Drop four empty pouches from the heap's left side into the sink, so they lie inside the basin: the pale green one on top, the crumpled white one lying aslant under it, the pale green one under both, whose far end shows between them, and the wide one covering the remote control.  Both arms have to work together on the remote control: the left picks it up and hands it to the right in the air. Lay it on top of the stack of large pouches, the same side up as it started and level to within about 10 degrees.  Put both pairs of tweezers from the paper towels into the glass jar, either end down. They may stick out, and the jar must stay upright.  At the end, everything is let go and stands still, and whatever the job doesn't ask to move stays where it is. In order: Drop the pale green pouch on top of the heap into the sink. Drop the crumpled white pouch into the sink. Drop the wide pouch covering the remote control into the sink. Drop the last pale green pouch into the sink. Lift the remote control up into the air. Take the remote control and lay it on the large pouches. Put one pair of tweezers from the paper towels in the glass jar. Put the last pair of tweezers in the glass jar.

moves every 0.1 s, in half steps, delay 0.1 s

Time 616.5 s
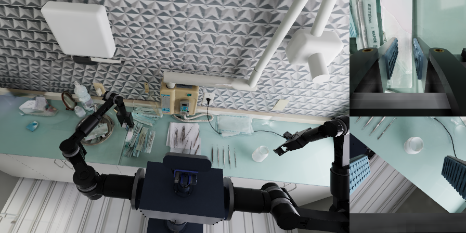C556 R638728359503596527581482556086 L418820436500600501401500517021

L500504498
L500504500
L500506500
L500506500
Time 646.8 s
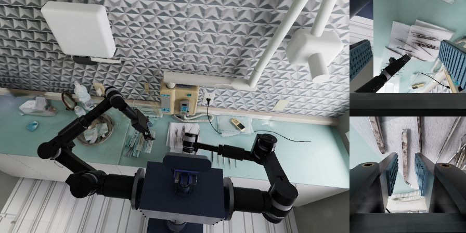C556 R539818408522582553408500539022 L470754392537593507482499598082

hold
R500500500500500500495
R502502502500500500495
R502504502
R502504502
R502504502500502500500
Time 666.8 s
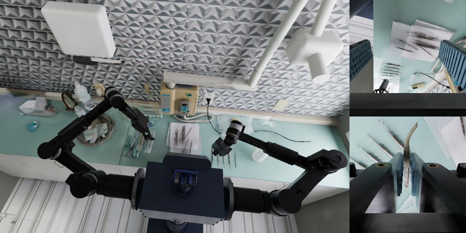C556 R571791379500597524434481573008 L470754392537593507482499598082

R586440499485526528493
R586442499485524528493
R586442499485526528493
R586444497485524528493
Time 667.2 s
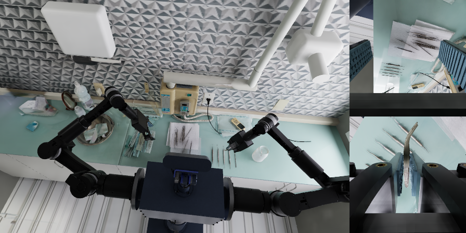C556 R589778378482597515452478585008 L470754392537593507482499598082

R586444497485524528493
R586442497485524528493
R586442497485522528493
R584444499485522528493
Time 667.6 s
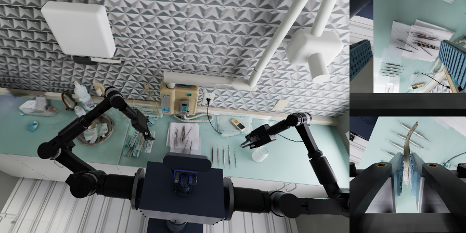C556 R608765378464593508472481594008 L470754392537593507482499598082

R584446499485524528493
R584444497485524526493
R584444497485522526493
R586444497485522528493
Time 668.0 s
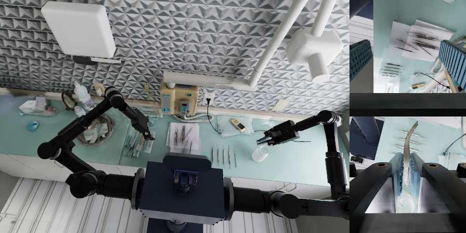C556 R627753377447585506493489599008 L470754392537593507482499598082

R584446497485522528493
R584446497487520528493
R546470499493512515493
R508494501
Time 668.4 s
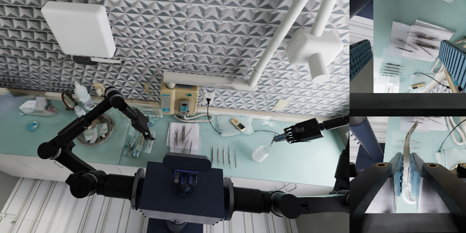C556 R645742376433573507509499600008 L470754392537593507482499598082

hold
hold
hold
R501510506
R504540516500498502493
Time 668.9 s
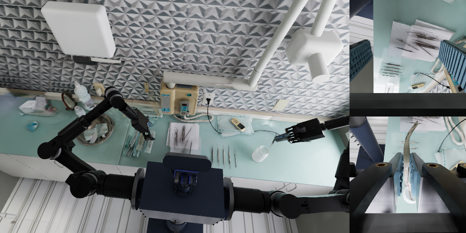C556 R645742376432573507509499600008 L470754392537593507482499598082

R507578527499498506493
R509612531499500506493
R513636525
R518646514
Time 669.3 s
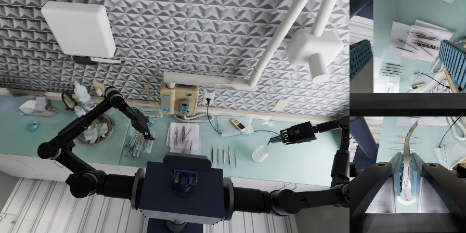C556 R647761382430571507508499600008 L470755392537593507482499598082

R520638502
R517614494
R509570493
R502526496
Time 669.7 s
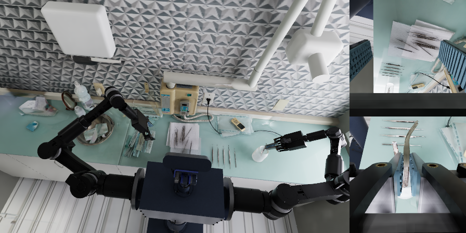C556 R651787383430571507508499600008 L470755392537593507482499598082

R500506500
hold
hold
hold
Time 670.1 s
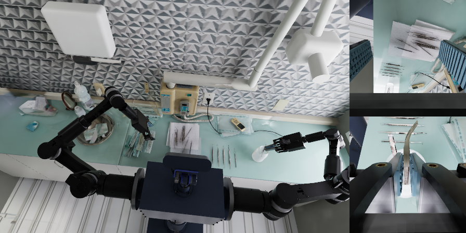C556 R651789383430571506509499600008 L470755392537593507482499598082

R500500500500502500515
R500500500500502500515
R500500498500500500513
R502500498500500500505
hold
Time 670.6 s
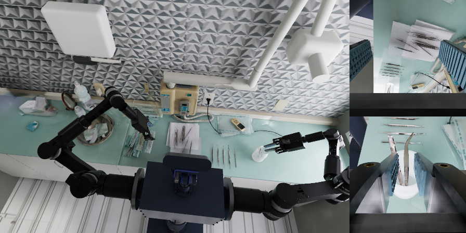C556 R650788383430571506508499600020 L470755392537593507482499598082

hold
hold
R516456498
R532412497
R509410473500500500530
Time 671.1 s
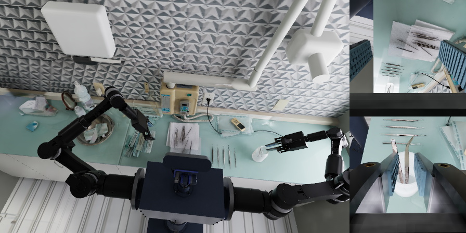C556 R653782383430571507509499600020 L470755392537593507482499598082

R480420448500500500530
R475424436502500500521
R477426436502500500505
R488458465
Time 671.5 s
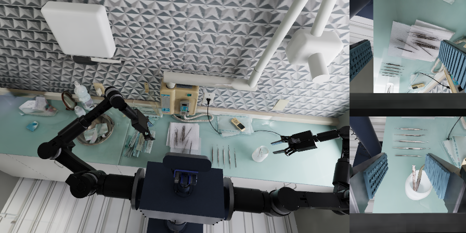C556 R649763370429571506508499600048 L470755392537593507482499598082

R499490492
hold
hold
hold
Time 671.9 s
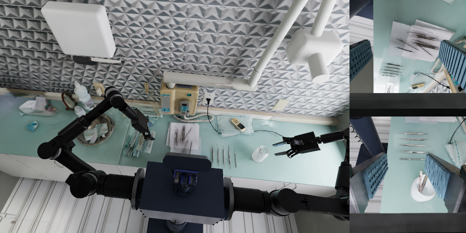C556 R649761369429570506508499600048 L470755392537593507482499598082

hold
hold
hold
hold
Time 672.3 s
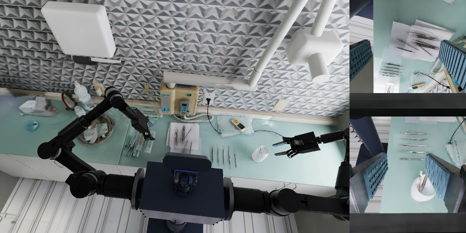C556 R649761369429570506508499600048 L470755392537593507482499598082

hold
hold
hold
hold
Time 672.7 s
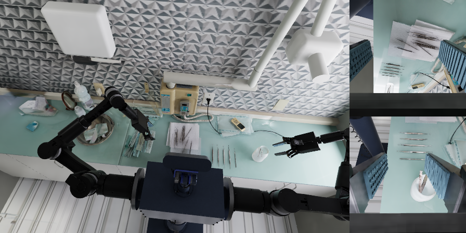C556 R649761369429570506508499600048 L470755392537593507482499598082

hold
hold
hold
hold
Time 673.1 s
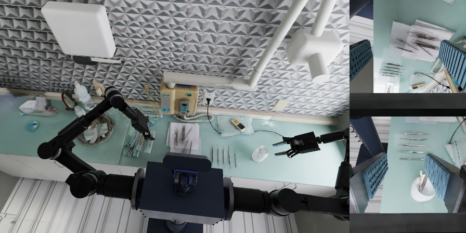C556 R649761369429570506508499600048 L470755392537593507482499598082

done
